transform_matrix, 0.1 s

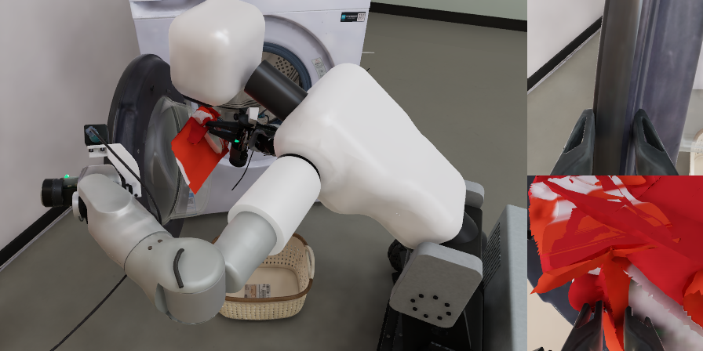R 272 -26 559, 91 35 24, 23 7 -97, 10. L 306 226 613, 62 -71 -32, -77 -63 -9, 18. Camera -149 579 1028, 32 -69 -65, -91 -42 0
right matrix: 0.352 0.227 0.908 0.272 -0.936 0.068 0.346 -0.026 0.017 -0.972 0.236 0.559; gripper: 0.010
left matrix: 0.138 -0.770 0.622 0.306 -0.301 -0.631 -0.715 0.226 0.943 -0.089 -0.319 0.613; gripper: 0.018

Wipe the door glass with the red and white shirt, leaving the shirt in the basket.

right matrix: 0.365 0.219 0.905 0.266 -0.931 0.071 0.359 0.001 0.015 -0.973 0.230 0.559; gripper: 0.000
left matrix: 0.138 -0.770 0.623 0.306 -0.302 -0.632 -0.714 0.226 0.943 -0.090 -0.320 0.613; gripper: 0.013
